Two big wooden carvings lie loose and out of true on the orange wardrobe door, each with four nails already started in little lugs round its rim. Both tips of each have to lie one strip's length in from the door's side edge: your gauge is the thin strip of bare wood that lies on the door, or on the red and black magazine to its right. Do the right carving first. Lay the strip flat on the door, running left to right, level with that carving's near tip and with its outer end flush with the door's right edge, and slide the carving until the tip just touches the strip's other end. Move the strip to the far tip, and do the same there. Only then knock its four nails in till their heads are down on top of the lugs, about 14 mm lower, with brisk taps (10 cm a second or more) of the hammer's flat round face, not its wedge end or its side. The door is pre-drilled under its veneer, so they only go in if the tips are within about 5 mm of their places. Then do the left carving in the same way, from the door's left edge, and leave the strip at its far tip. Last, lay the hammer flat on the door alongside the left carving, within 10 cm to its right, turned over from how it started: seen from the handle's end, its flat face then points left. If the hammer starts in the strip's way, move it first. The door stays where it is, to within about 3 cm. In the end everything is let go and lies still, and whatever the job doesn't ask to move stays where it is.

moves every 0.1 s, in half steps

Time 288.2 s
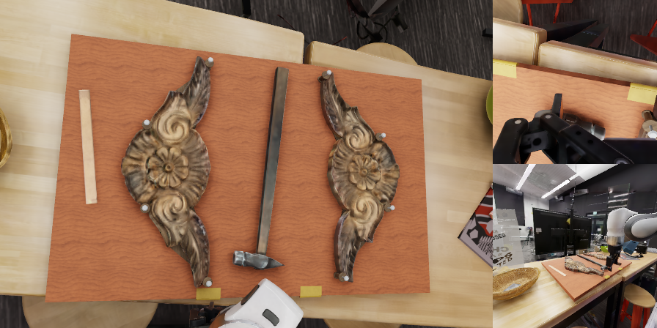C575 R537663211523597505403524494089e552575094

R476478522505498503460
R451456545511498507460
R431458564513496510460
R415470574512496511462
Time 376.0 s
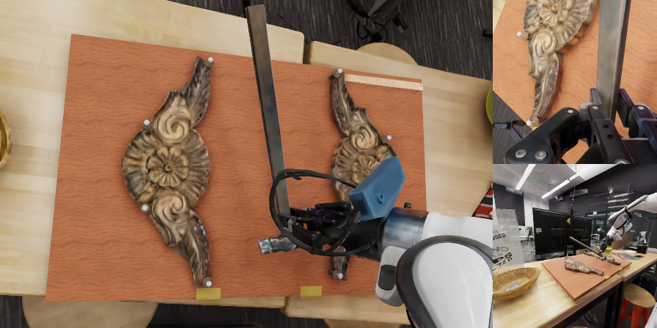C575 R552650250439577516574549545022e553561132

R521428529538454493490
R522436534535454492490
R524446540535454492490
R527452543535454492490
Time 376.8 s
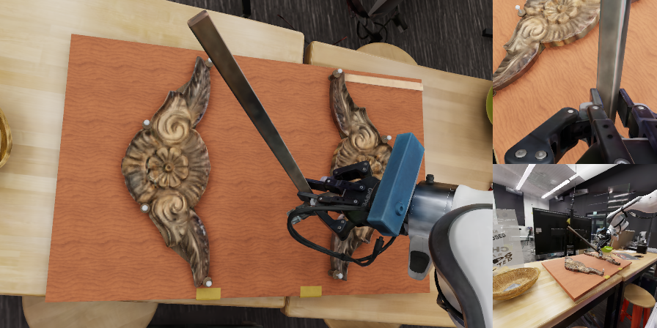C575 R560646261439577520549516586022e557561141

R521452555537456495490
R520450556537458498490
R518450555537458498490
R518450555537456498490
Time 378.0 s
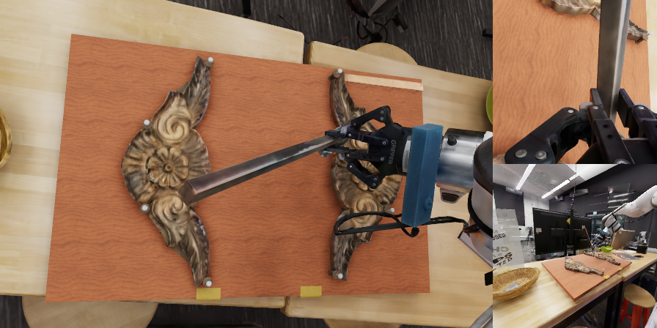C575 R570645282435572525491460591022e561564162

R523448554539456497490
R524450552537456495490
R526448551537456495490
R527448553537456495490
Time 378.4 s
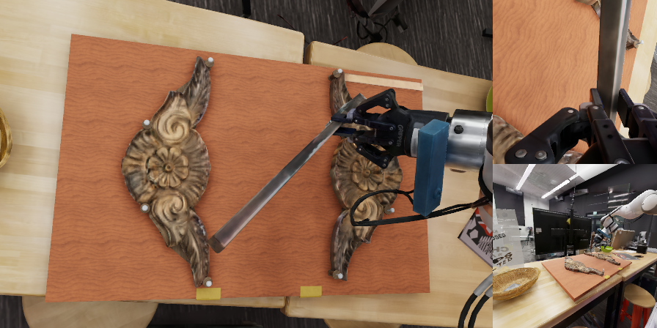C575 R573645289433570525471444578022e563567171

R529448551537458498490
R526448551537456498490
R526450551537456495490
R526450551537456495490
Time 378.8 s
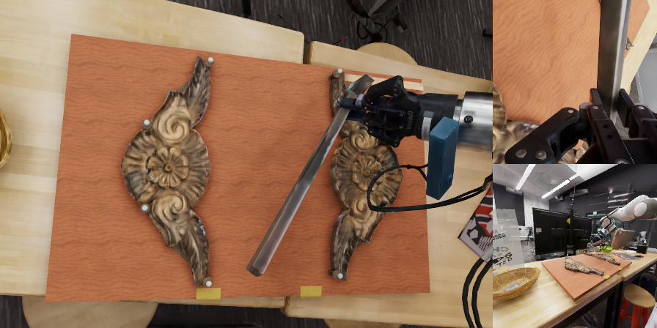C575 R578644296430567524454432558022e566571179

R523448551537456495490
R523448551537456495490
R522448546535458495490
R520450543532462495490
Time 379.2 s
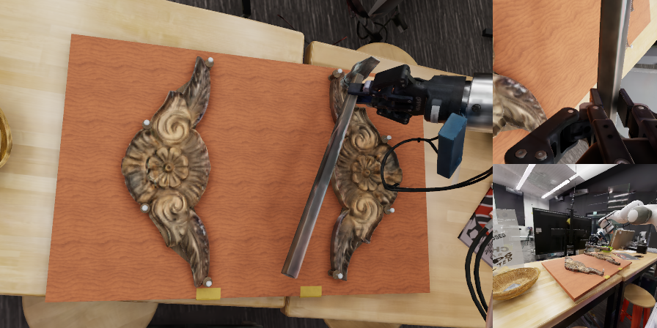C575 R582644304428566523441425531022e570578188

R516450536526466497490
R509450524517476499490
R507450518513480500490
R504448515513482500490
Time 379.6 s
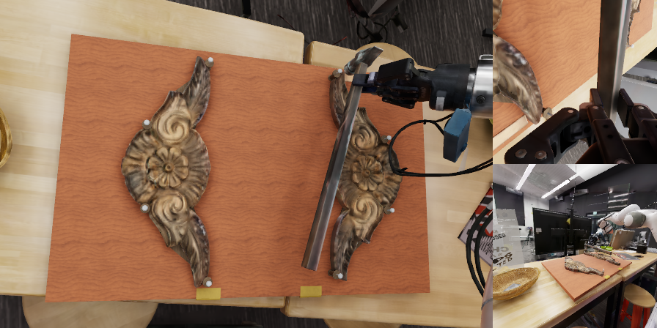C575 R584644309427565521437424516022e573582193

R504448515513480500490
R504448515514480499490
R506450513514480499490
R503450510511484501490
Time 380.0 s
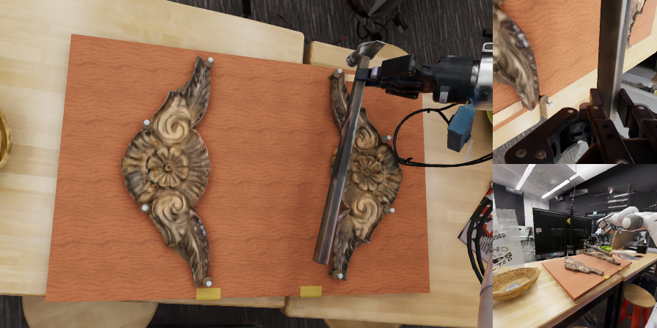C575 R585643311427565520435425506022e575585195

R501450504507488502490
R497450500503492503490
R496450495501494502490
R493450495
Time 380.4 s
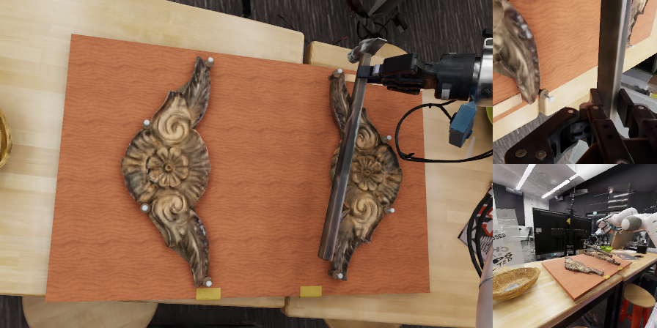C575 R586643313426564520434424502022e577587196

R494450492
R494456492
R496470495
R497486497
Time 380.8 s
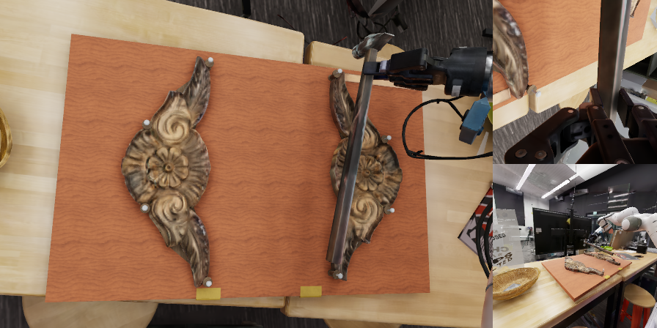C575 R586637312425564519435424499022e577587196

R497496497
hold
hold
hold
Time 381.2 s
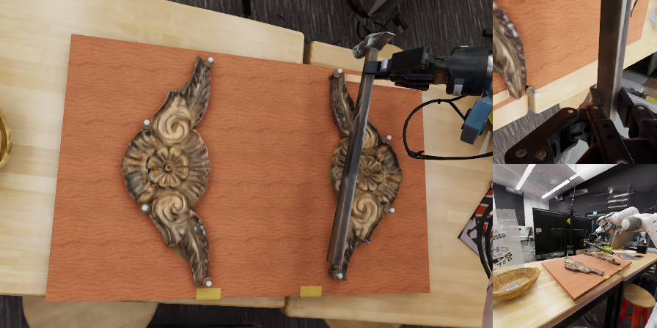C575 R586637312425564519435424501022e577587196

R498520491493502501490
R499536486484502500490
R500566487481500502490
R504590492480498501490
